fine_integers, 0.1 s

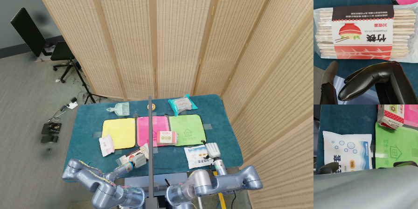R 284 -367 127, 32 46 -83, 93 2 37, 104, tips -13 66 140, -17 158 142, -28 81 97, -43 83 85, -57 80 72. L 258 118 56, 9 14 -99, 39 -92 -9, 103, tips 14 63 142, 19 156 142, 37 80 103, 46 81 82, 59 86 68. Camera -122 -18 1328, 57 -2 -82, -7 -100 -2
28433,-36689,12685,-19543,-21951,-8851,10397,-1310,6618,14021,-1660,15774,14168,-2802,8118,9667,-4336,8293,8516,-5744,8021,7221,25838,11834,5628,-29591,-5977,-1827,10299,1425,6344,14215,1854,15590,14215,3743,8025,10302,4571,8117,8204,5887,8581,6773

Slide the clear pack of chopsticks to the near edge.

28433,-36689,12685,-19543,-21951,-8851,10400,-1312,6617,14021,-1659,15776,14168,-2802,8118,9666,-4336,8293,8516,-5744,8021,7221,27791,16275,6064,-29668,-5228,-2250,10300,1424,6345,14215,1853,15591,14215,3743,8025,10302,4571,8117,8204,5887,8581,6773
